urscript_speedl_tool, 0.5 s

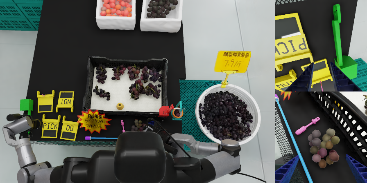R 61 1322 148, -64 67 38, 49 -1 87, 102. L -638 1308 199, -19 96 20, -97 -21 12, 39. Camera 1394, 1 96 29, 100 -2 0

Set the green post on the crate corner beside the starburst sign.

speedl(in_tool([0.000, 0.000, 0.000, 0.00, 0.00, 0.00]), a=5) # right
rq_move(1) # right
speedl(in_tool([0.050, 0.066, 0.022, -0.05, 0.10, -0.30]), a=5) # left
rq_move(183) # left
